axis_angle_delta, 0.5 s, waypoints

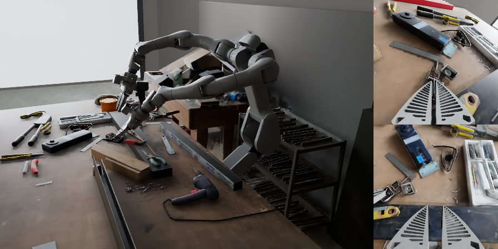R 620 -502 134, 39 3 -92, 8 -100 0, 30. L 665 -294 45, 56 -44 -70, -39 -89 24, 6. Camera 977 1679 822, -33 -88 -34, -94 35 0

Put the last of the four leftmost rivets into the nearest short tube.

right position: 0.1 0.1 0.1; rotation: 0.73 -0.37 0.57 0.1
left position: -0.1 -0.2 -0.4; rotation: -0.43 -0.69 -0.58 0.3; gripper: 0.1
